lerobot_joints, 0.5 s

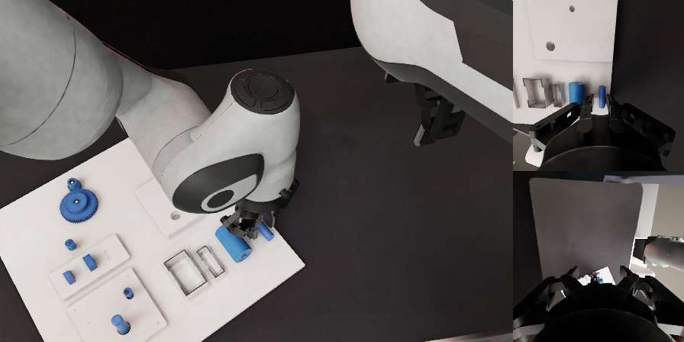R joints 0 -40 0 -152 -1 113 44, 339 -252 316, 2 -1 -100, -100 -3 -2, 85. L joints 2 26 -40 -137 37 152 -140, 360 -82 35, 0 1 -100, 45 -90 0, 27. Camera 1 -6 797, 51 -10 -85, -20 -98 0
{"right_j1.pos": 0.4, "right_j2.pos": -40.5, "right_j3.pos": -0.1, "right_j4.pos": -152.3, "right_j5.pos": -0.9, "right_j6.pos": 113.3, "right_j7.pos": 43.9, "right_grip.pos": 100, "left_j1.pos": 2.1, "left_j2.pos": 25.5, "left_j3.pos": -40.3, "left_j4.pos": -136.7, "left_j5.pos": 37.0, "left_j6.pos": 151.8, "left_j7.pos": -140.5, "left_grip.pos": 32}

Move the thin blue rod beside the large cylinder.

{"right_j1.pos": 0.4, "right_j2.pos": -40.5, "right_j3.pos": -0.1, "right_j4.pos": -152.3, "right_j5.pos": -0.9, "right_j6.pos": 113.3, "right_j7.pos": 43.9, "right_grip.pos": 100, "left_j1.pos": 1.3, "left_j2.pos": 26.4, "left_j3.pos": -39.6, "left_j4.pos": -135.9, "left_j5.pos": 37.7, "left_j6.pos": 151.9, "left_j7.pos": -141.1, "left_grip.pos": 32}
